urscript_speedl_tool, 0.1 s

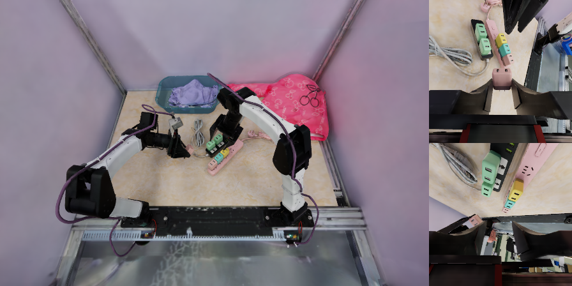R -4 701 397, -31 95 -9, 83 23 -50, 66. L -145 722 367, 88 47 10, 35 -47 -81, 41. Camera 856, -3 87 49, 100 3 0

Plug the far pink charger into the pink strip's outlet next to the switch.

speedl(in_tool([-0.051, -0.074, 0.015, 0.24, -0.47, -0.41]), a=5) # right
rq_move(62) # right
speedl(in_tool([-0.005, 0.017, 0.058, -0.42, 0.06, 0.30]), a=5) # left
rq_move(178) # left
